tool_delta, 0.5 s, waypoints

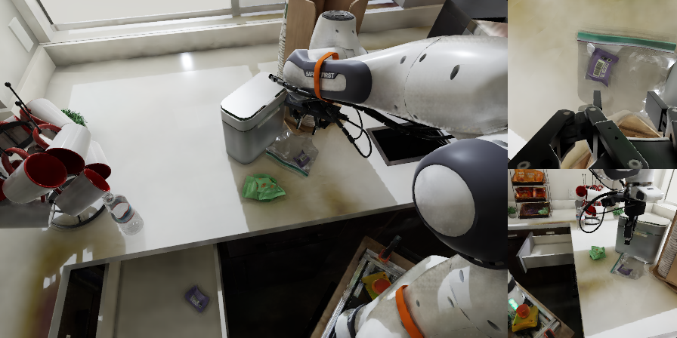R 158 618 608, -4 100 3, -90 -5 44, 49. Camera 789, -1 81 59, 100 1 0

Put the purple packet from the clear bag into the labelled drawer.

R494486630500500525501
